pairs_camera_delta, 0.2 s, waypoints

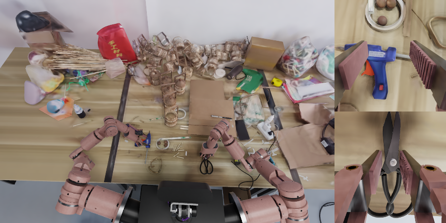R 246 295 1251, 1 55 84, 100 -4 1, 22. L -142 191 1271, 51 44 74, 8 83 -55, 51. Camera 1267, -1 -55 -84

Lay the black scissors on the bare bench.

R: position x=-41 y=-19 z=+3 rotation rx=+0.2 ry=+11.2 rz=+17.1 grip=-22 | L: position x=+44 y=+18 z=-20 rotation rx=-0.5 ry=-5.1 rz=-5.0 grip=-1
